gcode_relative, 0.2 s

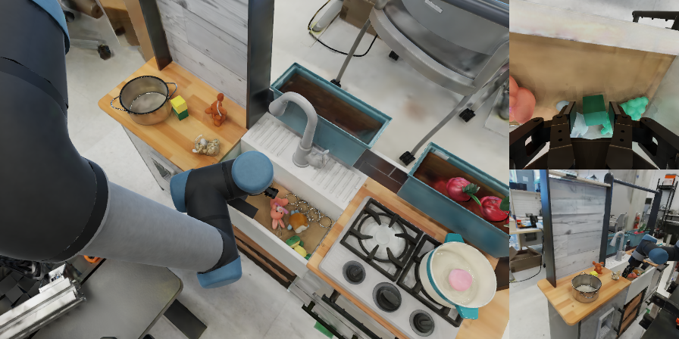R 641 -195 -58, 25 22 -94, -19 97 17, 40. Camera 367 -425 741, 35 28 -89, 64 -76 1

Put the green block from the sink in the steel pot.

G91 G1 X1.0 Y1.3 Z-4.8
